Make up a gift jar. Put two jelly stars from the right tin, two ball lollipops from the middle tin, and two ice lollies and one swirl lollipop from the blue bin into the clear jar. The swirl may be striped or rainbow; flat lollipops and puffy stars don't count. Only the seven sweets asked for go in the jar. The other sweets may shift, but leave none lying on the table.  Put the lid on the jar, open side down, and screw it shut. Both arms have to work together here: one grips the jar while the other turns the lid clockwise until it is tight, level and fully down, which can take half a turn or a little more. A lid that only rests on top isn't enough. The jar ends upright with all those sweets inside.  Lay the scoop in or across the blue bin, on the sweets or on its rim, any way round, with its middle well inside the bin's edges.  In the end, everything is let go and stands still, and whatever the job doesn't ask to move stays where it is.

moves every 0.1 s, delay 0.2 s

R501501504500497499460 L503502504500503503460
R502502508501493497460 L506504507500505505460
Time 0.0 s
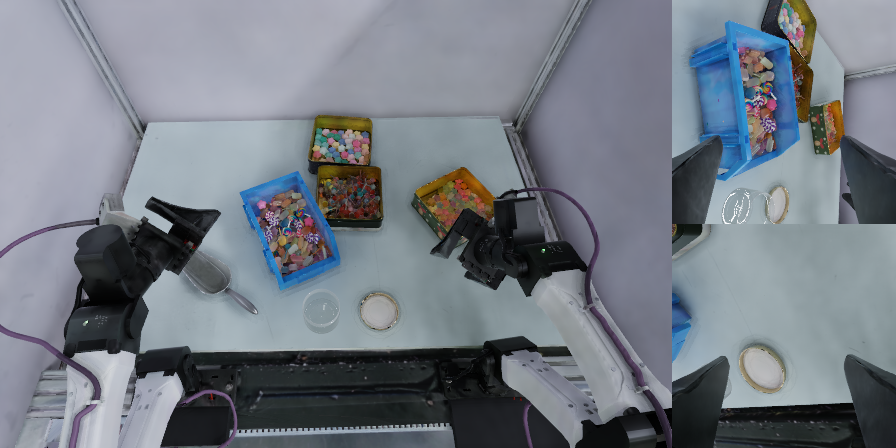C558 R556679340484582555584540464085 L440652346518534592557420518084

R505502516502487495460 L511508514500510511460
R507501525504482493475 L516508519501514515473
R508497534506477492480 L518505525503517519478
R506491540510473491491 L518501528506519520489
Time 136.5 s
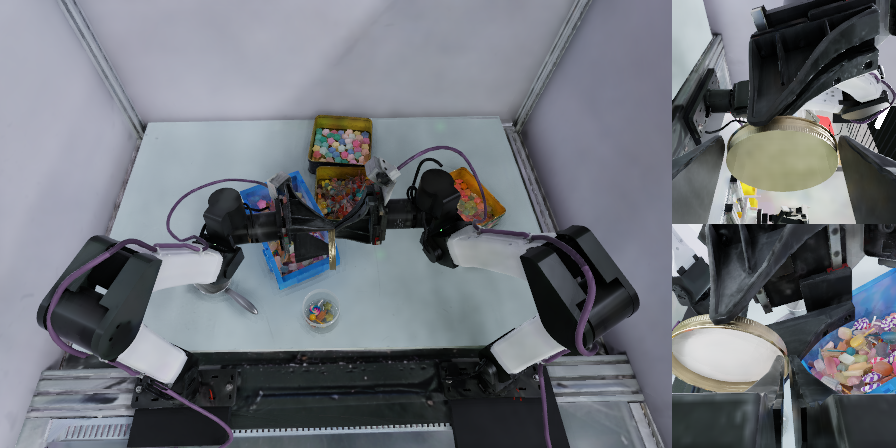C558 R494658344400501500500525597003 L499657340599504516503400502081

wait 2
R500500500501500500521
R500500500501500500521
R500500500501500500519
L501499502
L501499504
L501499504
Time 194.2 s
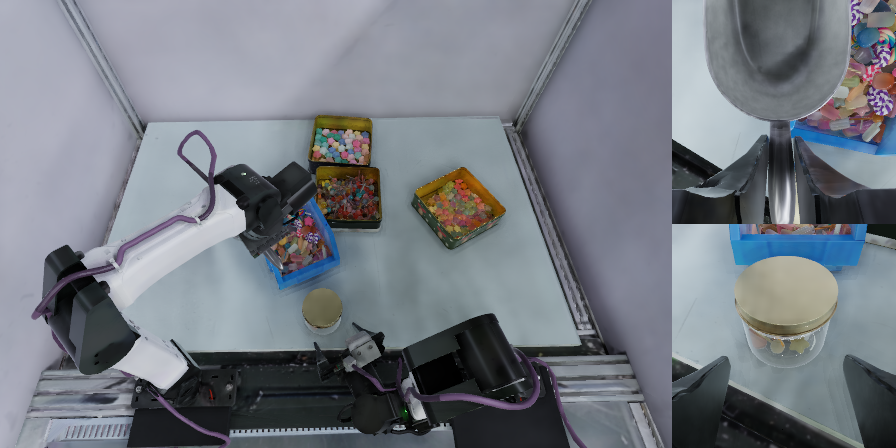C558 R495699308457505590590497543083 L462672345465583543577500563017

L533505515500512496490
L528509511499510496490
L529511512499510496490
L530511512499510495490
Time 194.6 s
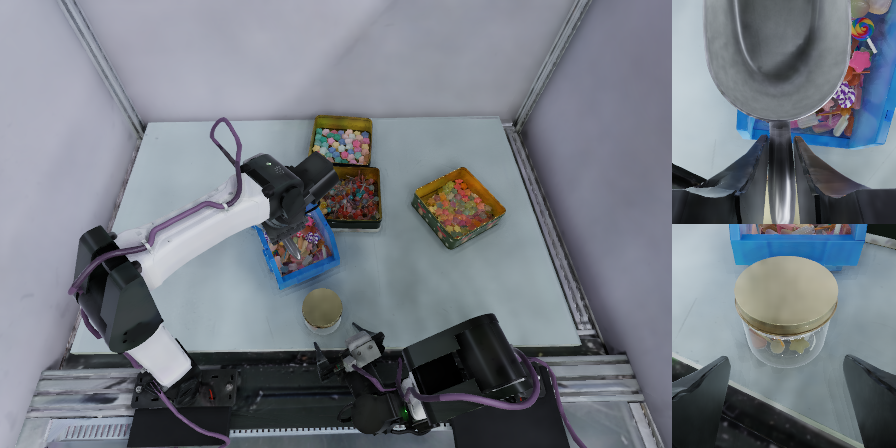C558 R495699308457505590590497543083 L470672351469583546583500556017

L524511509499508494490
L519510505499506494490
L516510503500504494490
L513512501499503495490
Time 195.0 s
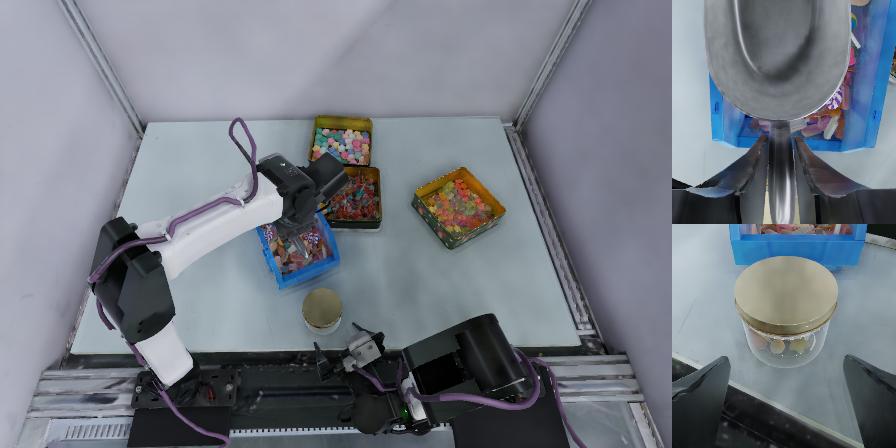C558 R495699308457505590590497543083 L474676354471583548586502550017

L511516500498503496490
L509518498497503497490
L508519498497503497490
L508515498497503497490
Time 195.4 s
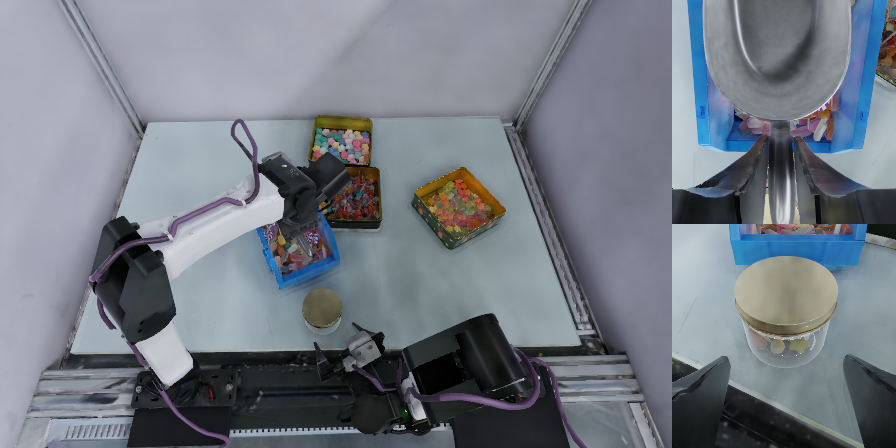C558 R495699308457505590590497543083 L476677356473583550587498549017

L508512498498503496490
L508509498498503496490
L507509497497503496490
L507508497497503497490
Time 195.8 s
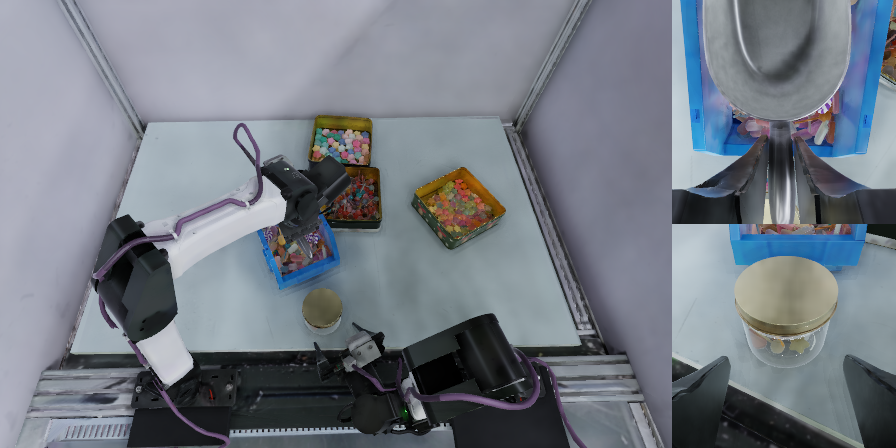C558 R495699308457505590590497543083 L476679356473583550587499549017

L507508497497503497490
L506507497498502497490
L504505498498502498490
L503502499
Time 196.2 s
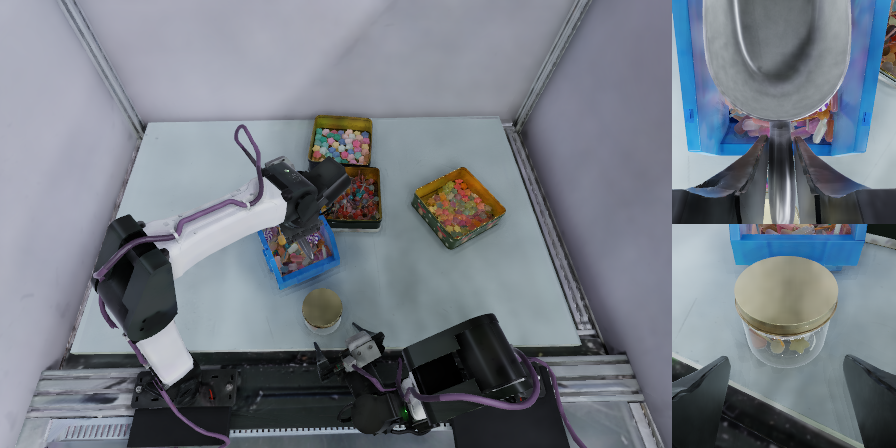C558 R495699308457505590590497543083 L477680356475583549588498548017

hold
hold
hold
hold
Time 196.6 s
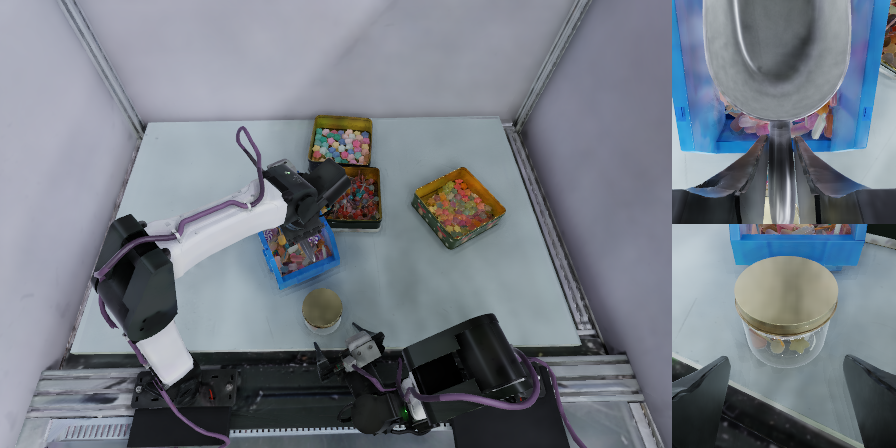C558 R495699308457505590590497543083 L478681355477585548588497547017

hold
L499508501
L498517501501499500490
L498525501
L497528501
L499523503
L501519505
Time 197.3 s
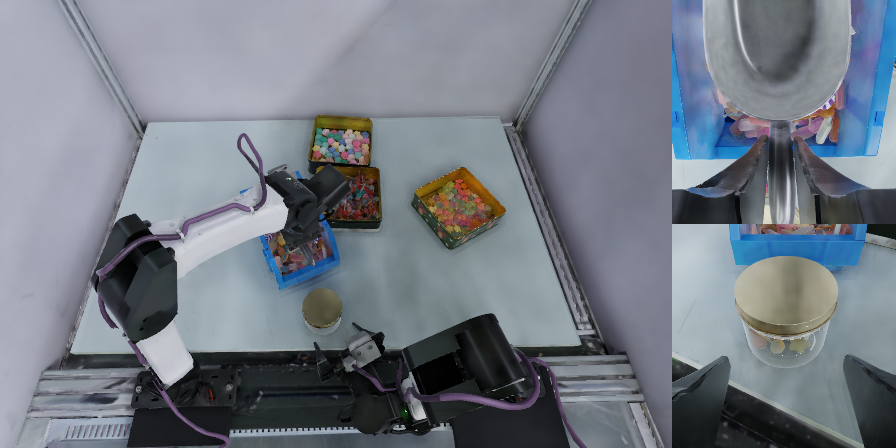C558 R495699308457505590590497543083 L478686354477585548588498547017

L500512504
L499507504
L498504503
L498503502
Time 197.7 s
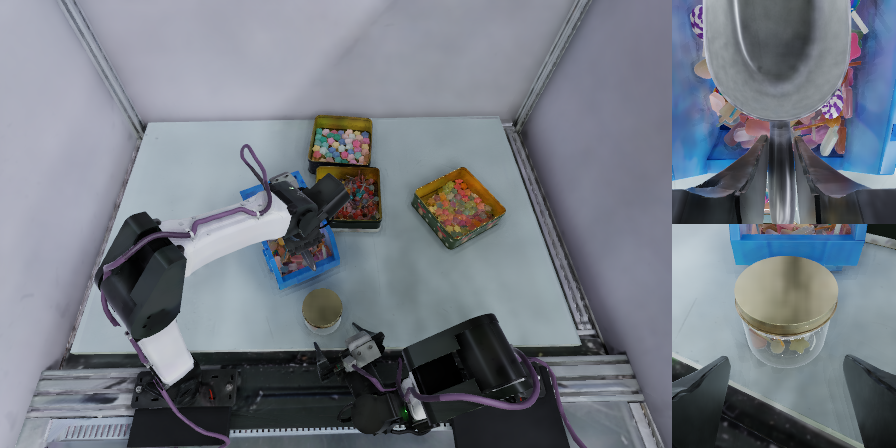C558 R495699308457505590590497543083 L478691355477585548588497547017

L497503501
L496503500
L496503500500498501522
L497503500500499501522
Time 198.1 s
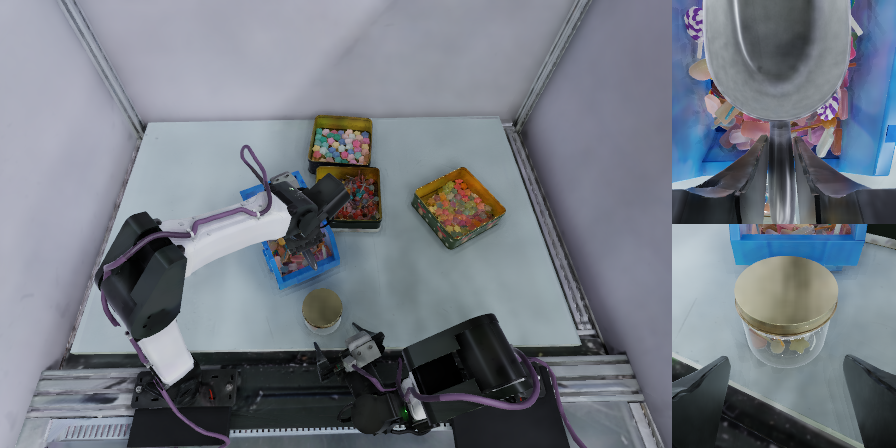C558 R495699308457505590590497543083 L479691355478584549588496547017

L498501501500499501521
L498501500
L498501500
L498501500
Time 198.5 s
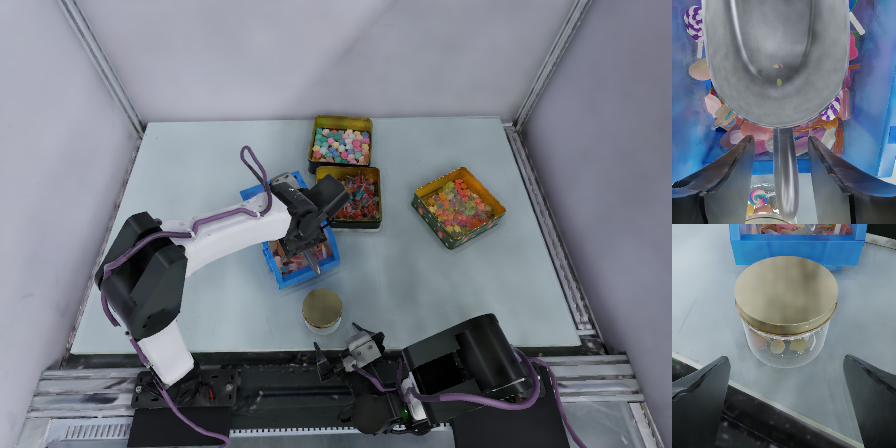C558 R495699308457505590590497543083 L479691355478584549588496547037

L498500500
L498489500
L498478500
L500464497
L504451496
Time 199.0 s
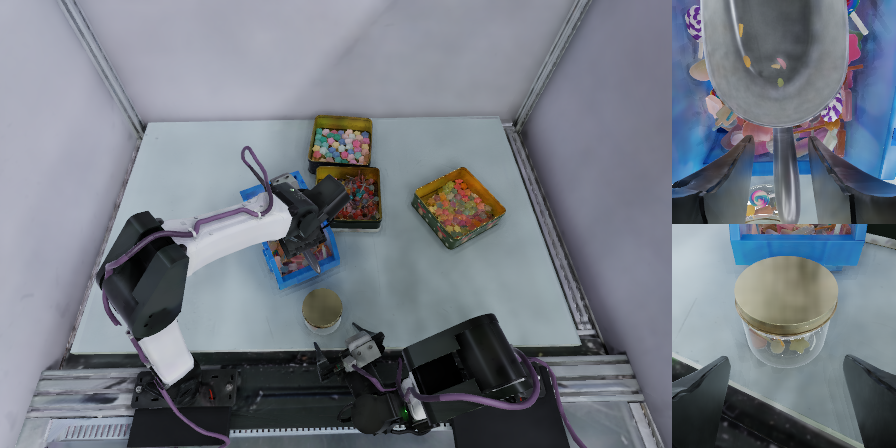C558 R495699308457505590590497543083 L478692355477585548588497547037

L504450491
L503453486
L500467485
L498476488
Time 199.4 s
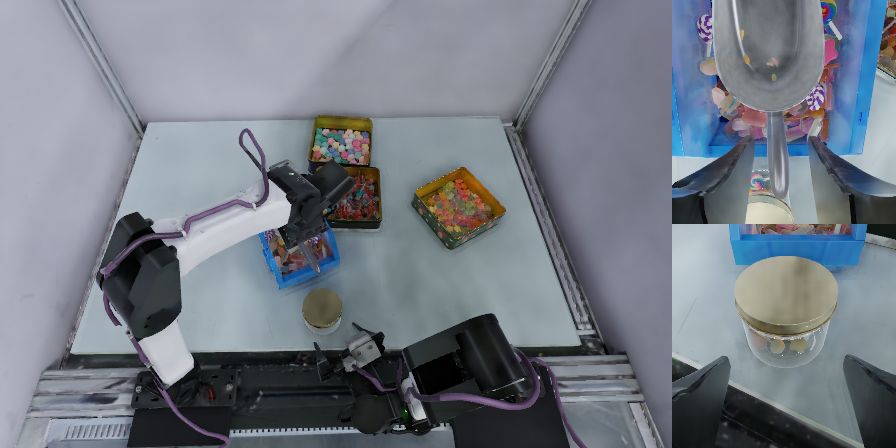C558 R495699308457505590590497543083 L480682356477584548588497548037

L496483493
L497485495
L500484497502500498500
L501484498503500497500
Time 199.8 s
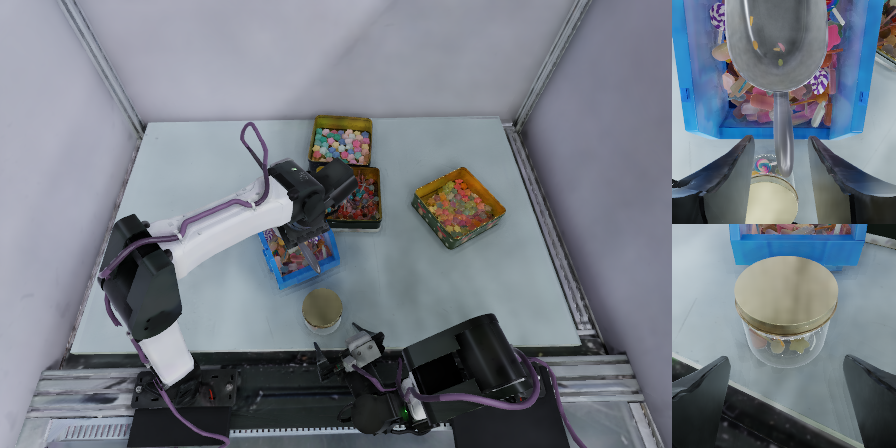C558 R495699308457505590590497543083 L480678353475585547588500548037

L501485499503500497500
L502488499503500497500
L501494500
hold
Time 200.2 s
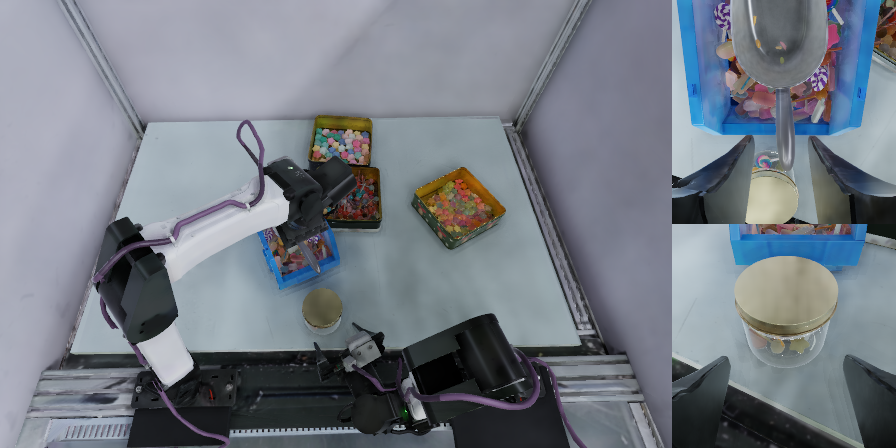C558 R495699308457505590590497543083 L479676352476585547588499548037

L501503500
L501503500
L501503500
L501503500
L500503500
L500503500
L500503500
L500503500
L500503500
L500503500
L500503500
L500503500
L500503500
L500502500
L500502500
L500502500
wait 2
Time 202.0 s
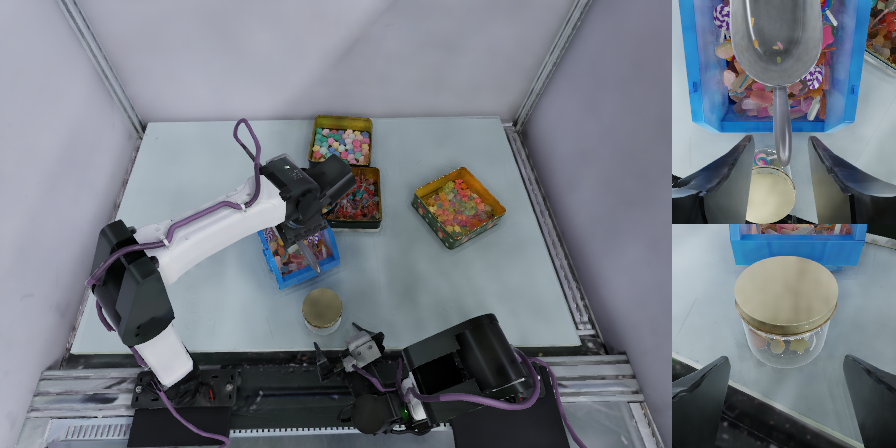C558 R495699308457505590590497543083 L480674352477584549588496548037

hold
hold
hold
hold
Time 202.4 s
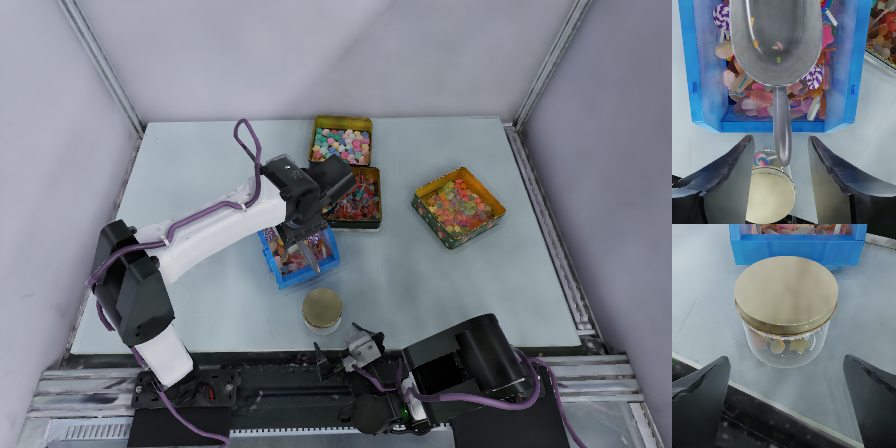C558 R495699308457505590590497543083 L480674352477584549588496548037

hold
hold
hold
hold
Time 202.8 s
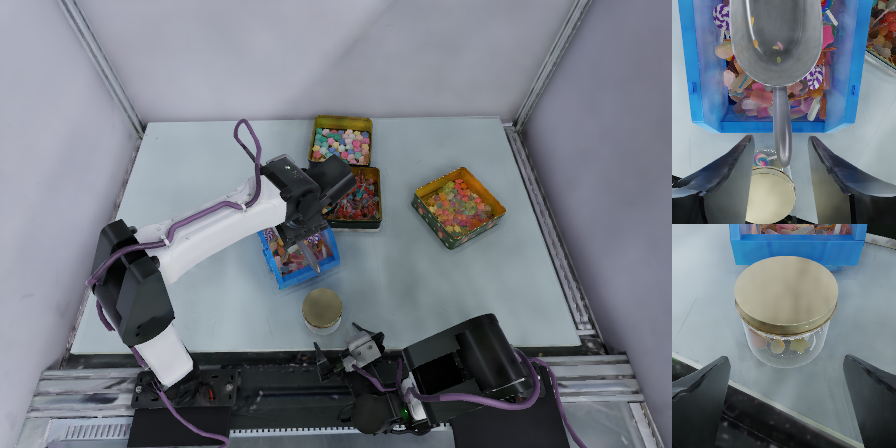C558 R495699308457505590590497543083 L480674352477584549588496548037

hold
hold
hold
hold
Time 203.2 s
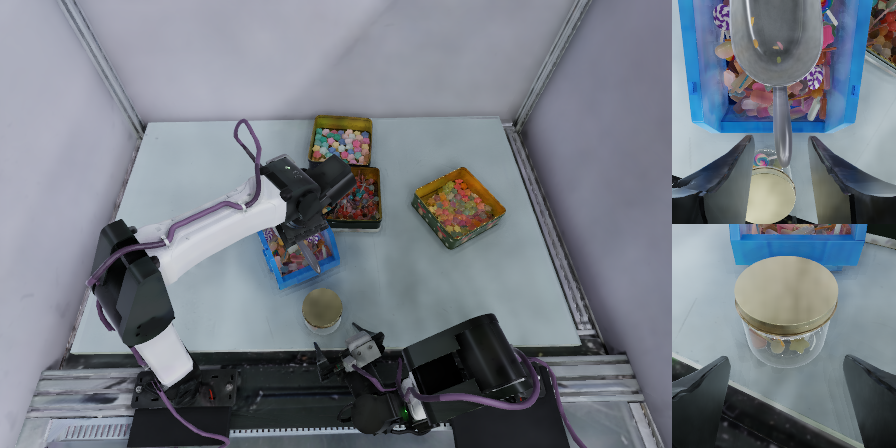C558 R495699308457505590590497543083 L480674352477584549588496548037

done
